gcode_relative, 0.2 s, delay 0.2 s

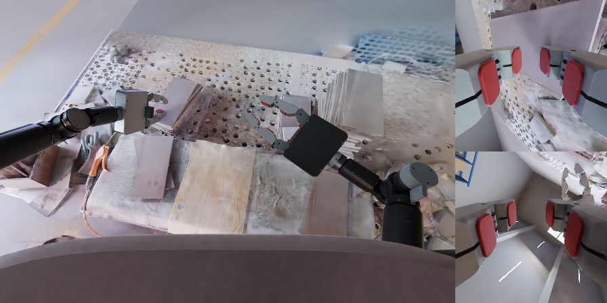R 517 -85 274, 66 75 0, -67 58 -47, 53. L 693 285 73, 68 -24 -69, -64 25 -72, 34. Base. Camera 79 -3 805, 47 1 -88, 0 -100 -1

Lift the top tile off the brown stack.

T1 G91 G1 X0.0 Y0.0 Z0.0 A0.0 B0.0 C0.0 S49.7
T2 G91 G1 X-8.2 Y0.5 Z-1.0 A-0.1 B0.0 C0.0 S33.3
M100 (base) 0.1 0.0 0.1
